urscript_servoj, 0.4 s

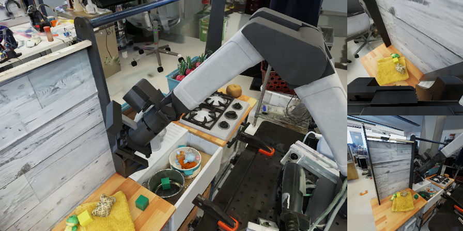R joints 13 130 80 -1 -24 -27, 490 163 272, 47 53 -71, 75 -66 1, 57. Camera 132 436 777, 47 -63 -61, -80 -60 0
servoj([0.2218, 2.2636, 1.4008, -0.0207, -0.4188, -0.4782])
rq_move(60)

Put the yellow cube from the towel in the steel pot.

servoj([0.3674, 2.5293, 1.7406, -0.1412, -0.4673, -0.6394])
rq_move(64)
